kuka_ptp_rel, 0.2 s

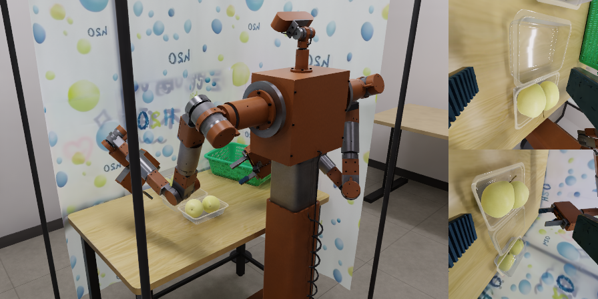R joints -112 111 -128 139 12 -85 34, 300 -8 167, 33 82 -47, 0 50 86, 87. L joints -119 -98 77 -95 -31 123 -12, 489 266 120, 0 -64 -77, 3 -77 64, 80. Camera -779 960 802, 72 -60 -34, -64 -77 0

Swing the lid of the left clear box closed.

R: GRIP(88.0)
L: PTP_REL {A1 0.42, A2 -0.06, A3 0.32, A4 0.59, A5 0.15, A6 -1.21, A7 0.43}
L: GRIP(40.0)
